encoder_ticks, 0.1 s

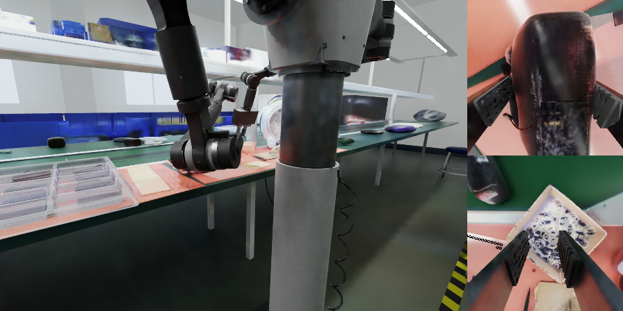R joints -1 77 -23 -83 70 62 80, 545 -208 96, 35 0 -94, 0 -100 0, 32. L joints -92 -106 149 -107 24 127 -110, 362 178 31, 11 23 -97, 89 -45 0, 73. Camera -361 573 237, 76 -61 -21, -63 -78 0
2033,2929,1791,1106,2843,2750,2953,32,1005,846,3742,833,2320,3494,795,73

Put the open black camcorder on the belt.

2033,2929,1791,1106,2843,2750,2953,32,1005,846,3742,834,2320,3495,795,32
